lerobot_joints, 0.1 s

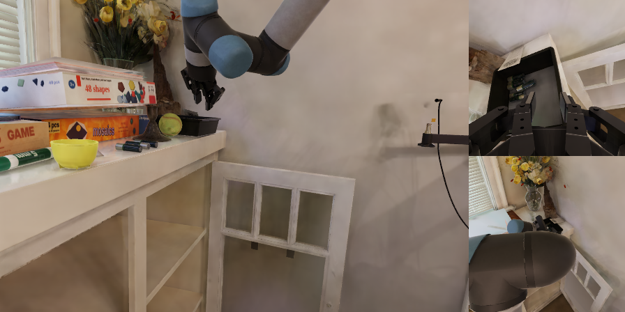R joints -226 -49 96 -174 -121 69, 535 -535 103, 0 -73 -68, -82 39 -42, 32. Camera 458 325 103, -2 -98 -18, -100 1 6
{"j1.pos": -225.6, "j2.pos": -49.0, "j3.pos": 95.7, "j4.pos": -174.4, "j5.pos": -120.6, "j6.pos": 68.6, "grip.pos": 37}

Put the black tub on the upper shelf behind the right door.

{"j1.pos": -227.9, "j2.pos": -45.6, "j3.pos": 94.8, "j4.pos": -181.1, "j5.pos": -124.0, "j6.pos": 57.4, "grip.pos": 37}
